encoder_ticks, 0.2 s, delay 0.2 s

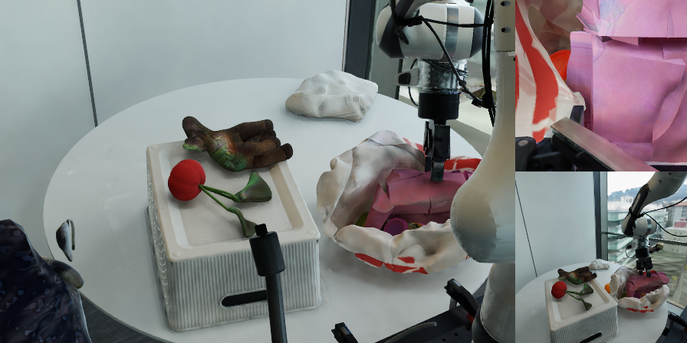R joints -9 25 -17 -119 11 114 -91, 416 -180 167, -41 24 -88, -75 47 47, 88. Camera -501 641 1017, 73 -36 -57, -44 -90 0
1948,2331,1858,698,2173,3351,1018,88

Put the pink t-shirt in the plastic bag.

1948,2320,1860,673,2173,3382,1005,34
